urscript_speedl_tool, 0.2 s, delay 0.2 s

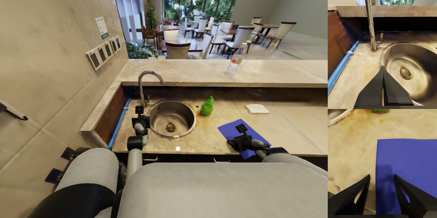R 436 613 318, -21 77 61, 94 -2 35, 58. L -129 511 438, 4 34 94, 100 0 -4, 0. Base. Camera 629, 0 72 70, 100 0 0

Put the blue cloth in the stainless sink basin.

speedl(in_tool([0.006, -0.004, 0.002, 0.01, 0.01, -0.01]), a=5) # right
rq_move(255) # right
speedl(in_tool([0.000, 0.000, 0.000, 0.00, 0.00, 0.00]), a=5) # left
rq_move(255) # left
set_base([0.000, 0.000, 0.00])
